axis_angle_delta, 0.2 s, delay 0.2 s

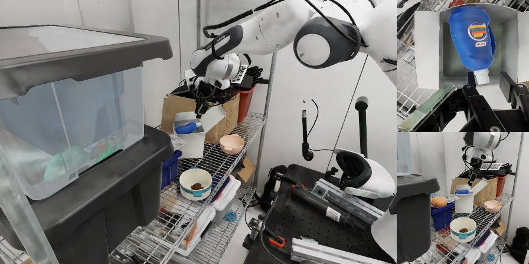R 768 -170 202, 28 8 -96, 69 -71 14, 36. Camera 219 621 650, 50 -72 -49, -82 -57 0

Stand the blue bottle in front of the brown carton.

position: 0.1 -0.7 -2.8; rotation: 0.25 0.31 -0.92 1.6; gripper: 5.4
